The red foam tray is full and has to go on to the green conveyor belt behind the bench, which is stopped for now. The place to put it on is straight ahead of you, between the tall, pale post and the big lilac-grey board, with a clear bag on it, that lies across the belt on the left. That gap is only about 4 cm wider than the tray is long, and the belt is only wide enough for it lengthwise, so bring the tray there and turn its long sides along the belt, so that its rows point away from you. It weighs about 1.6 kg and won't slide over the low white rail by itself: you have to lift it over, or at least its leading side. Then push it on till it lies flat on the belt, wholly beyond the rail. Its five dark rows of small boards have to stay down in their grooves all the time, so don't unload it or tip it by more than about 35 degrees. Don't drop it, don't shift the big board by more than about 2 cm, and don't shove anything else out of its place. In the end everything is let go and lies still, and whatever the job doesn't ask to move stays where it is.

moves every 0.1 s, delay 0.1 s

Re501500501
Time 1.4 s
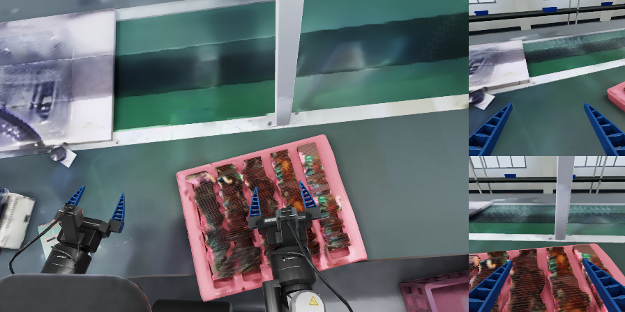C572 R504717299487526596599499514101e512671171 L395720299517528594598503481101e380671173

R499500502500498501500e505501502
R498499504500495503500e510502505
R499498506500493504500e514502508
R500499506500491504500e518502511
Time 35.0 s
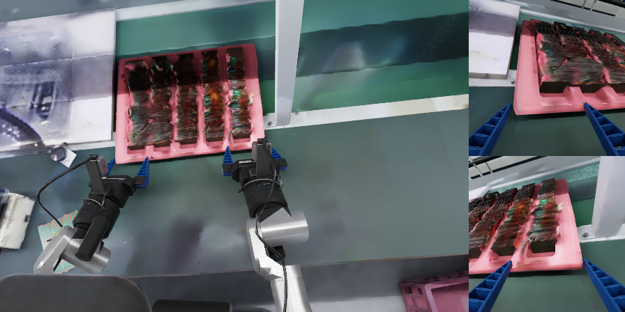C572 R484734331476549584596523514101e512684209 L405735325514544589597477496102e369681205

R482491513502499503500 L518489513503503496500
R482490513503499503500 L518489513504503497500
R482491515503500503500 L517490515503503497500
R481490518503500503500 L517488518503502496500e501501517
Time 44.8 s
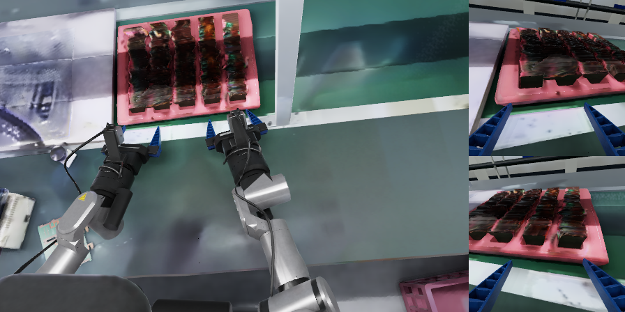C572 R472733352469540586595509530101e511680232 L411734346515535592598485490101e376682225

R503488474 L503486475
R505490476 L503486477
R503493482 L501490484
R503497488e497503485 L501495489
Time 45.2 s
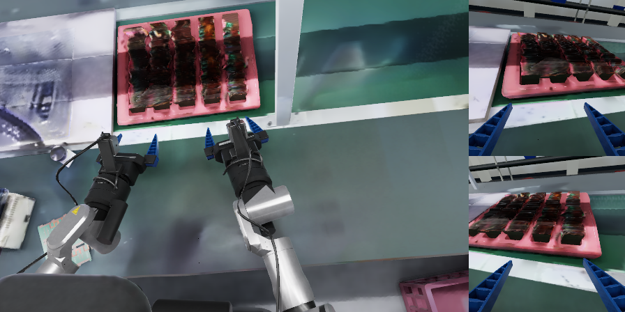C572 R472727344468539586595509531101e513683222 L412727338515535592598485490101e369681219

R502502493 L500499494
R501504496 L500501497
R501505497 L499502498
R501505497 L500502499
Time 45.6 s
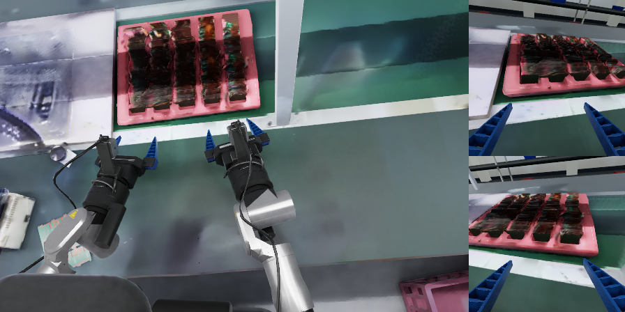C572 R473725342468539586595509531101e512683219 L412726336515535592598485489101e368680218

R501505497 L500503499
R500505497 L500503499
R500503498
R500502499
hold
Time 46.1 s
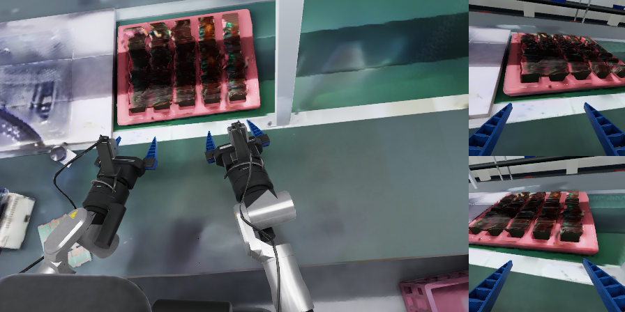C572 R473726341468540586595509531101e512683219 L412726336515535592598485490101e368680217

hold
hold
hold
hold
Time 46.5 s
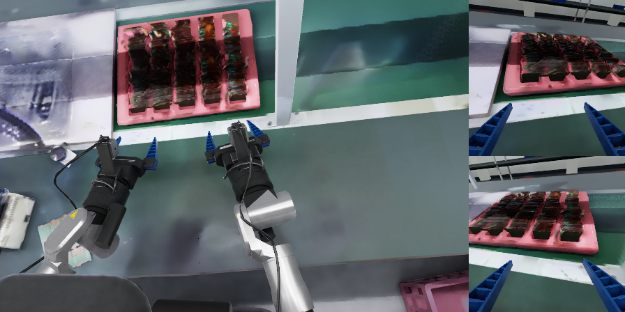C572 R473726341468540586595509531101e512683219 L412726336515536592598485490101e368681217

hold
hold
hold
hold
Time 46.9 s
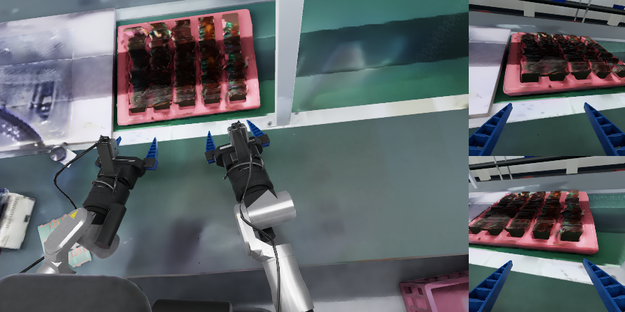C572 R473726341468540586595509531101e512683219 L412726336515536592598485490101e368681217

hold
hold
hold
hold
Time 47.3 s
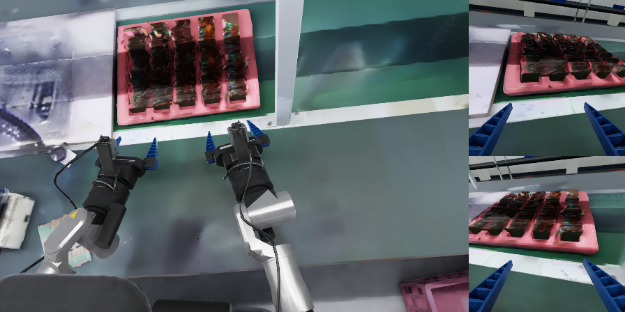C572 R473726341468540586595509531101e512683219 L412726336515536592598485490101e368681217

done
